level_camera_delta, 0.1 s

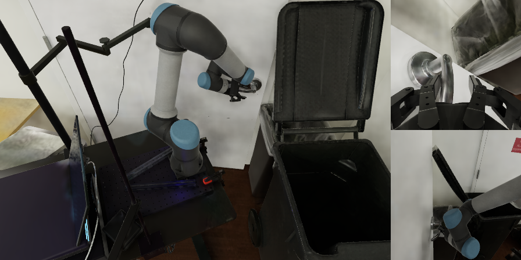R 266 904 1064, 79 53 31, -14 65 -74, 45. Camera 1014, 0 75 66, 100 0 0

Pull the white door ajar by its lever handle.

R498501486500502500500
